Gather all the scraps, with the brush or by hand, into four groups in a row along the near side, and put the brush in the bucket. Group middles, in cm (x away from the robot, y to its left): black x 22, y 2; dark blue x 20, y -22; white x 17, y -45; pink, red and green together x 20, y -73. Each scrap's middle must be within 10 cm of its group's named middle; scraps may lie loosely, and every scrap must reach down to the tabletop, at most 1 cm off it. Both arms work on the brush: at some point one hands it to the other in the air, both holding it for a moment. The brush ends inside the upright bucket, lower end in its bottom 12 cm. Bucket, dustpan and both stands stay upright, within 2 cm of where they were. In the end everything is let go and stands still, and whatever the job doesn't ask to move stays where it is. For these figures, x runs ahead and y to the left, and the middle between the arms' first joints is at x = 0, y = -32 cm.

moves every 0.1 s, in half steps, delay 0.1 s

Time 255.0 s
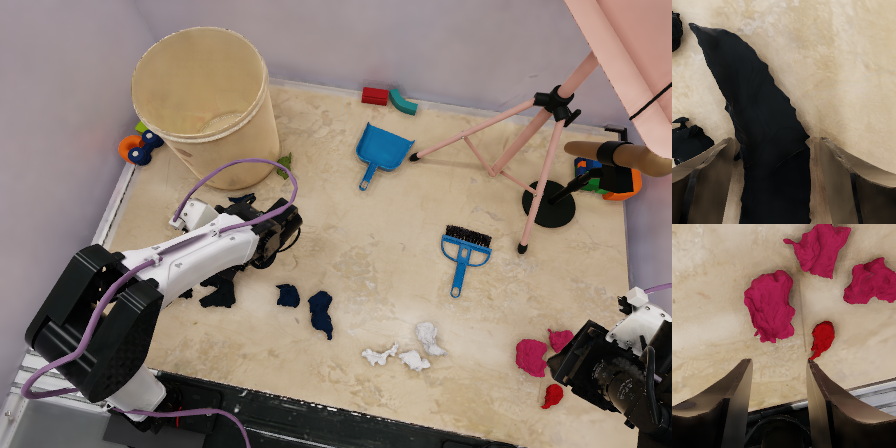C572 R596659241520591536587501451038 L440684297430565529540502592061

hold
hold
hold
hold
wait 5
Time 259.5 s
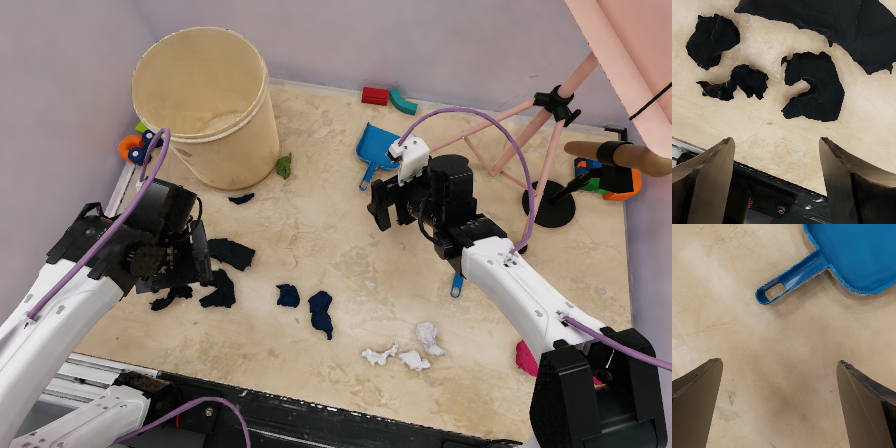C572 R526669322452558566584510553082 L433660278484596523597512519061

R425490535518474507500 L519502513509532484500
R422492531518474507500 L518500511511534484500
R423490533518474509500 L516500511511538484500
R422488537520474508500 L514500510511538486500
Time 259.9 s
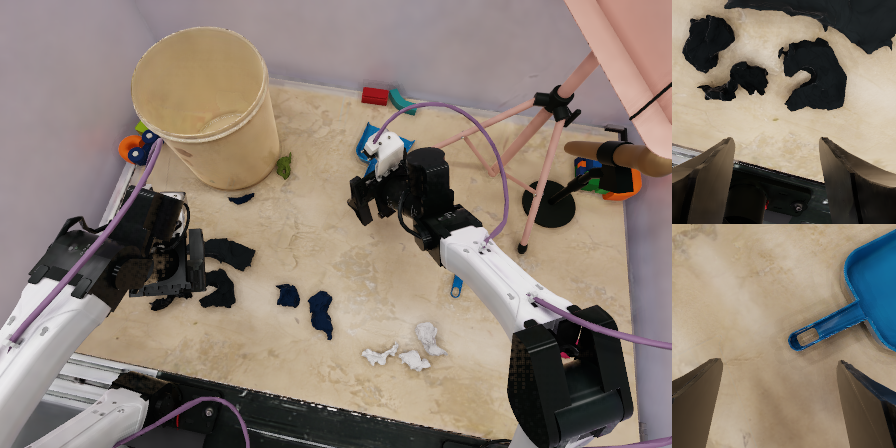C572 R515670326443553563577509563082 L432660275491596526599508507061

R409492538520472510500 L513494506515544485500
R407494534520470508500 L515492503517550484500
R428492528516476507500 L516494509515542485500
R430490528516478507500 L519496517512532488500
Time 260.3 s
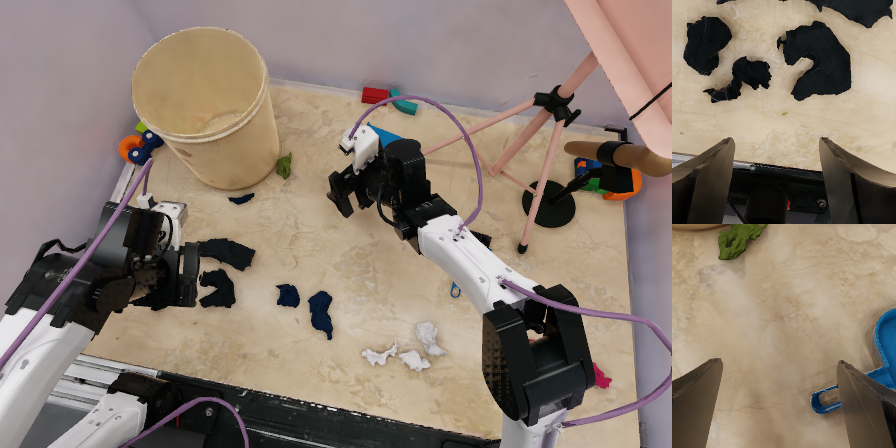C572 R503671332434547559569507572082 L430658272498595530599505491061

R432490525516478507500 L523500524508522488500
R427490532516478509500 L523506526506516491500
R422496529514476508500 L521506526506510491500
R427502524511478506500 L519504527506508491500
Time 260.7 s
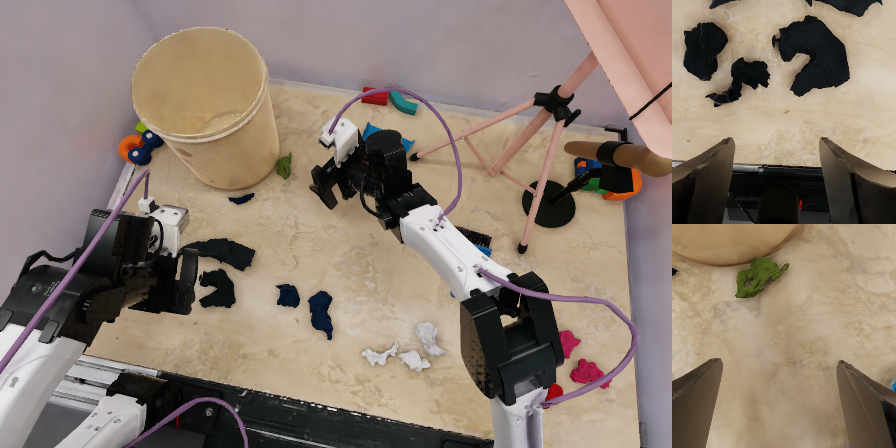C572 R493670336428541556562504578082 L431658271502595532598504483061

R435502521509480506500 L519502527506506491500
R444504517507482505500 L514502522505504493500
R452506515505484503500 L509500517505502495500
R465508509502488502500 L504498509
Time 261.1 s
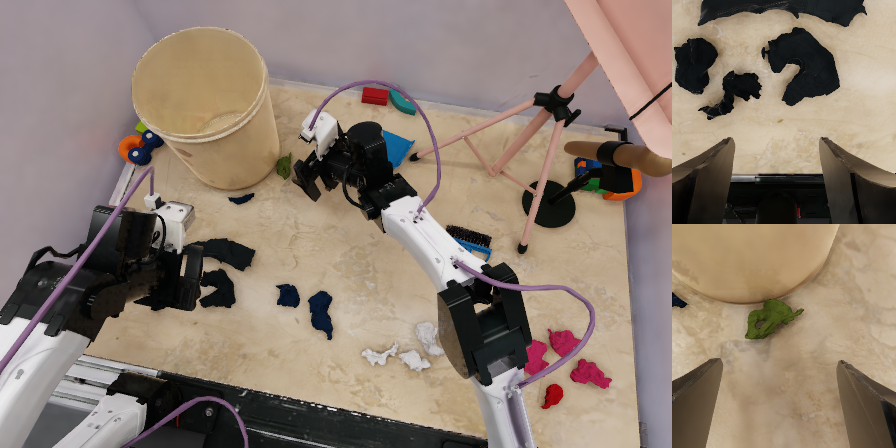C572 R484670341422536552556501583082 L433658273507594533598500480061

R471508506500490500500
R474510503498492500500
R474508505498494500500 L497502496
R478510502 L497502496
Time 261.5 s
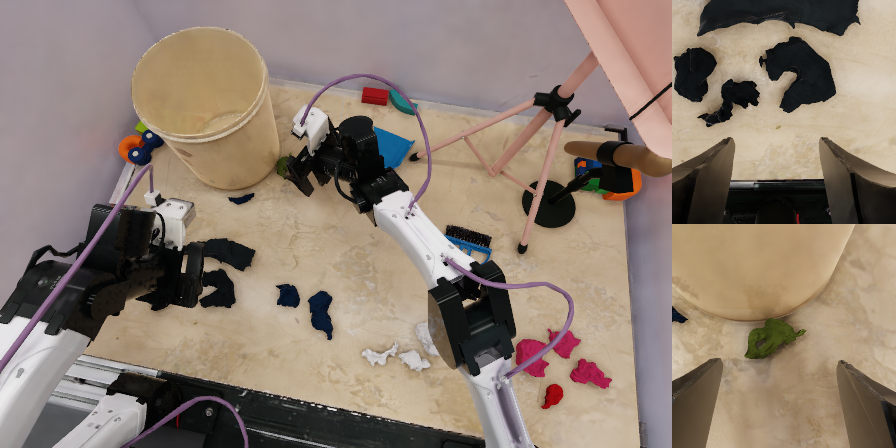C572 R480669343421535550554500584082 L433658275508593535598499480061

R480512500 L497502496
R480512502 L497500496
R480510504
R482510503
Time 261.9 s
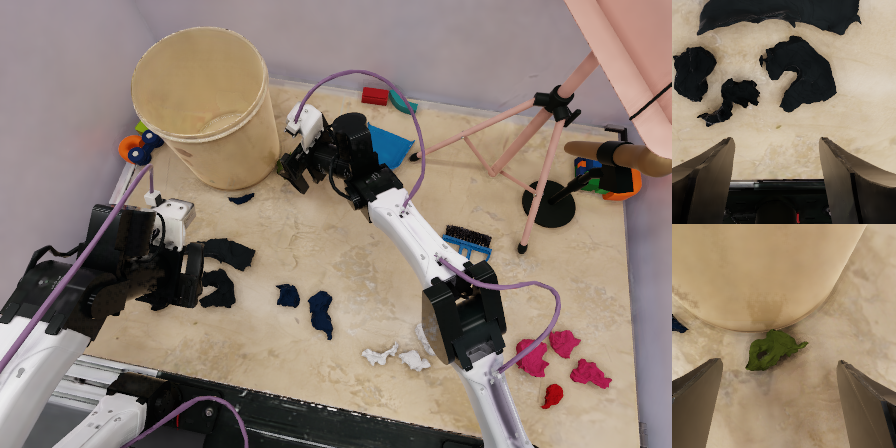C572 R477669344420535549553500585082 L433658275508593535598499480061

R488514500
R491514498
R495512497
R495510497
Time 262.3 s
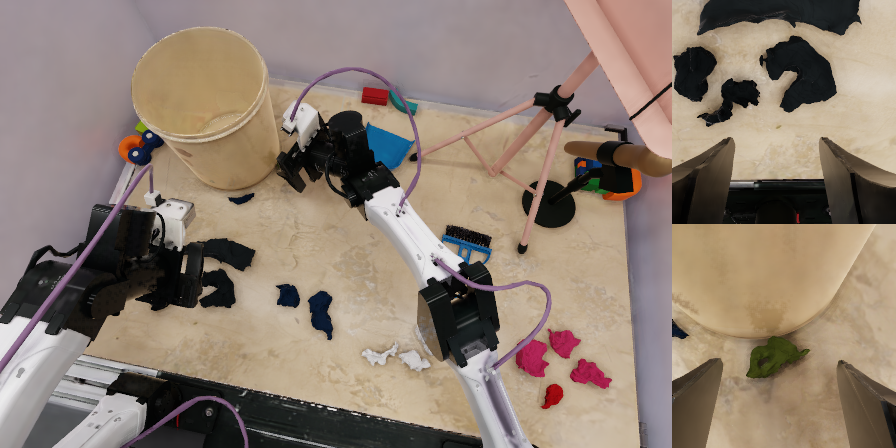C572 R476670345420535549552501585082 L433658275508593535598499480061

R496508499
R496508499
R496508499
R498506498
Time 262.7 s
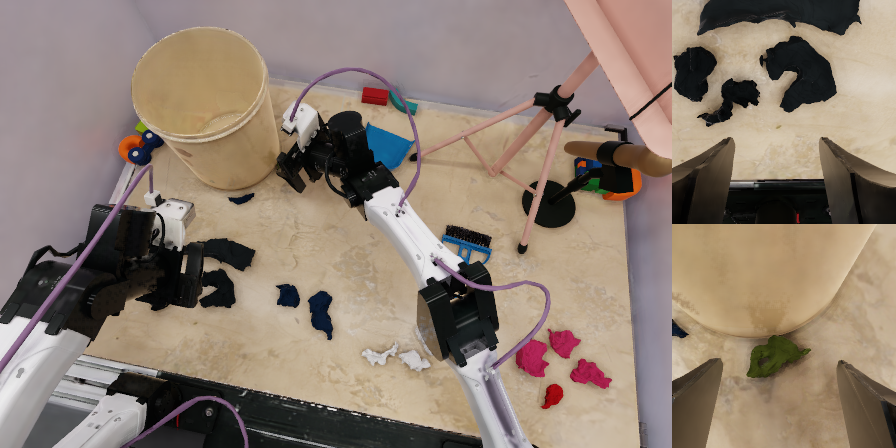C572 R476670345420535549552501585082 L433658275508593535598499480061

hold
hold
R500496500
R498496500
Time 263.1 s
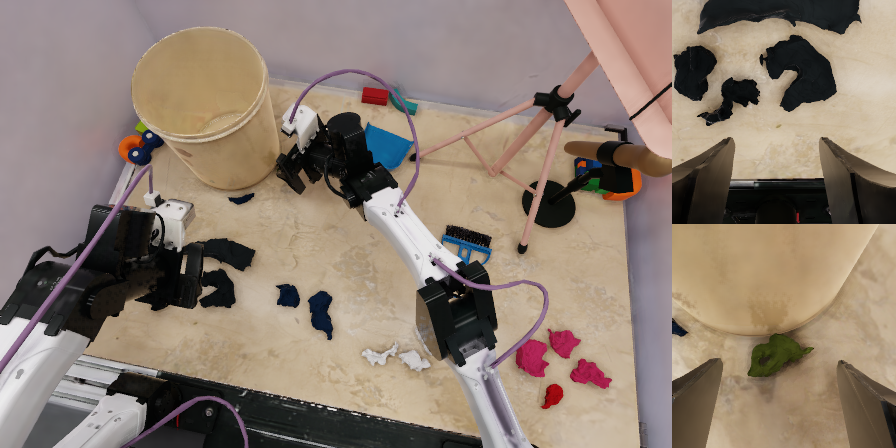C572 R475671345420536548552501585082 L433658274508593535598499480061

hold
hold
hold
hold
